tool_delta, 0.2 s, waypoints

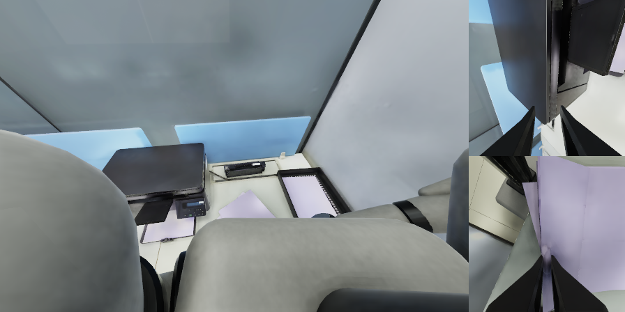R 183 630 107, -18 98 -11, -58 -1 82, 10. L -377 377 159, -10 69 72, 10 73 -68, 32. Base. Camera 692, 0 72 69, 100 0 0

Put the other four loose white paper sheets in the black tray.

R507518475501501500490 L500500500500500500499 B500500500
